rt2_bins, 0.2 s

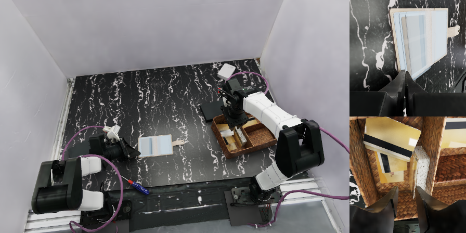R 277 -263 103, 23 -8 -97, 22 -97 13, 26. L 240 181 17, 49 -68 -54, -9 -66 75, 0. Camera -143 26 891, 54 -4 -84, -10 -99 -2

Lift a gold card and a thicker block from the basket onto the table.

0 134 126 126 126 134 127 255 128 128 128 128 128 128 255
